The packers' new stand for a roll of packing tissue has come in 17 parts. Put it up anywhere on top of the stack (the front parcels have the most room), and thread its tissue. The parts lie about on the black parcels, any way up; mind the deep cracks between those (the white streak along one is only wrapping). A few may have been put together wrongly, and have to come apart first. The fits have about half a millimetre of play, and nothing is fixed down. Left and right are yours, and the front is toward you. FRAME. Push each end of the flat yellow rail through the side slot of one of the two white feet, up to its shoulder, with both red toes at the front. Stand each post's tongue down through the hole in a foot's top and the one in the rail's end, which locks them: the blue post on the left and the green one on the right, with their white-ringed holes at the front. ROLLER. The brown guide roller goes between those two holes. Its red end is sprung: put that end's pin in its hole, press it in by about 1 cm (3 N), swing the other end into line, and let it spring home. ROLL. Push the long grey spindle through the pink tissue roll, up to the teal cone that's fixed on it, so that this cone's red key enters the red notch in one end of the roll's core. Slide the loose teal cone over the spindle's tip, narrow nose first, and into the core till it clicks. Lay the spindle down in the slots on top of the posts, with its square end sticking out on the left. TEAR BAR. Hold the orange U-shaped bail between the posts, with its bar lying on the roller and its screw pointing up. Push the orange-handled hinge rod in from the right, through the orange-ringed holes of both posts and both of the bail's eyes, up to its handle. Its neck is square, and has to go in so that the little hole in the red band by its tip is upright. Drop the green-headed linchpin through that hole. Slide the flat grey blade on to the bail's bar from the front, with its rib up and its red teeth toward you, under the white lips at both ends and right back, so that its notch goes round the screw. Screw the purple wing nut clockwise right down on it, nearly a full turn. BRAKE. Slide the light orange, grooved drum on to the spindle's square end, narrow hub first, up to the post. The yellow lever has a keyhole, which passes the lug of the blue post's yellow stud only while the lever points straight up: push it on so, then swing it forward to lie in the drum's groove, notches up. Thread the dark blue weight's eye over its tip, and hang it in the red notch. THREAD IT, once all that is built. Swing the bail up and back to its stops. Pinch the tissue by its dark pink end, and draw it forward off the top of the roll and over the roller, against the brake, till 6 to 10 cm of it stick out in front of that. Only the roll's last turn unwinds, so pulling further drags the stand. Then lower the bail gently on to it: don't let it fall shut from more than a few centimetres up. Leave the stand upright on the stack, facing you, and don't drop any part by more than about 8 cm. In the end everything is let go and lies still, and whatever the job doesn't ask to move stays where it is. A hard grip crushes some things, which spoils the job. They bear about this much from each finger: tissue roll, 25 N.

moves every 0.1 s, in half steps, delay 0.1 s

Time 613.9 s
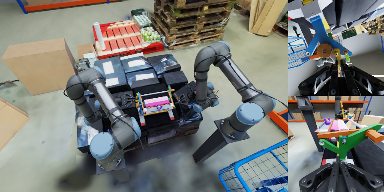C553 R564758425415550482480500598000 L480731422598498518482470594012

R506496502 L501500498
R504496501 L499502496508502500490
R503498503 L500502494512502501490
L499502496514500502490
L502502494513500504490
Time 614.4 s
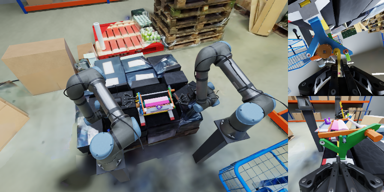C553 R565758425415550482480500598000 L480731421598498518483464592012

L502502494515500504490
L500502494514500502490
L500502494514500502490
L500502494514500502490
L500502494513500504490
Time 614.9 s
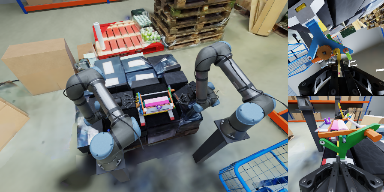C553 R565758426415550482480500598000 L481731420598498518483454587012

L499500496508500502490
hold
hold
hold
L500500500500500500514
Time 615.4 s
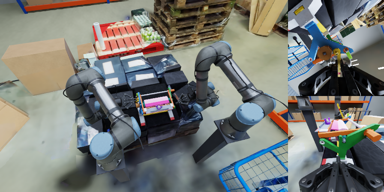C553 R565758426415550482480500598000 L481732420598499518484450585012

L500500500500500500507
L500500500500500500507
hold
hold
hold
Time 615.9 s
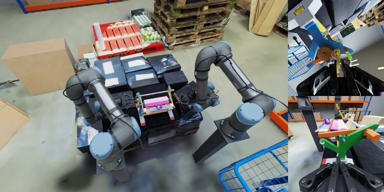C553 R565758426415550482480500598000 L481732419598499518484450585019

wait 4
L502490494504498501500
L506480487507498504500
L504480487507496504500
L504482485511498505500
L505482483513498504500
L507482483513500504500
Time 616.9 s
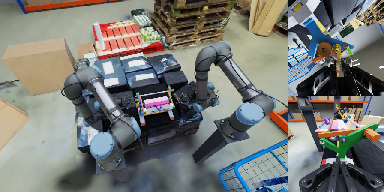C553 R565758426415550482480500598000 L482728417598500519484445582019

L506486481514500502500
L505488476518500503500
L504490478518500503500
L504498480524500505500
L504508480529500506500
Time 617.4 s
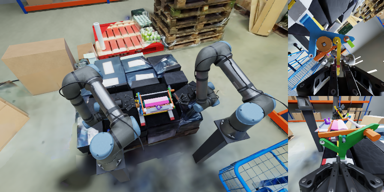C553 R565758426415550482480500598000 L483725412598500519486435574019

L502508484526500505500
L502512486524500505500
L501512488524500505500
L502514486526500505500
L501514488524500505500
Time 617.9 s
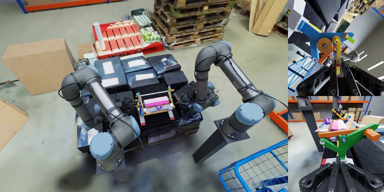C553 R565758426415550482480500598000 L484728408598500519489420559019

L501514490522500504500
L500514492522500504500
L502512494518500503500
L502512494516500502500
L502510494516500502500
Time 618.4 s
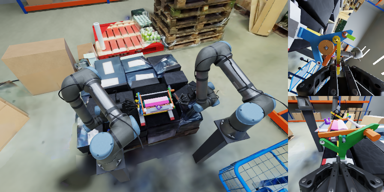C553 R565758426415550482480500598000 L484730406598500519491411545019

L500510494515500504500
L499508496513500504500
L499508496512500503500
L501508496510500501500
L501506496508500500500
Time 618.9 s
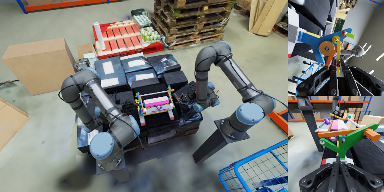C553 R565758426415550482480500598000 L484732405598500519494407535019

L501506498508500500500
L498506499508500502500
L499506498508500502500
L501506498506500502500
L501506498508500500500
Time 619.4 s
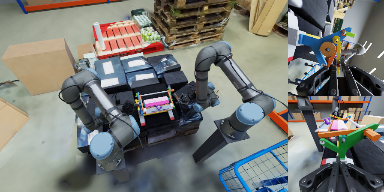C553 R565758426415550482480500598000 L484733405598500519495405529019

L501506498508500502500
L501506498508500502500
L501506498506500502500
L499506498508500500500
L499506498508500500500
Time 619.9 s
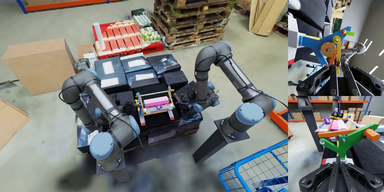C553 R565758426415550482480500598000 L485735404598500519496403524019

L499504498508500502500
hold
hold
hold
hold
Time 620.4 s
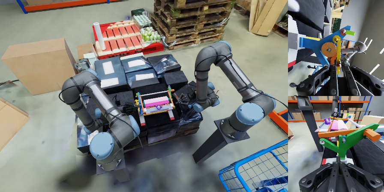C553 R565758426415550482480500598000 L484735404598500519497402520019

L500504500504498499500
L499506498510498501500
L499508498512498501500
L499508496512500501500
L501506496506500500500
L501506498506500502500
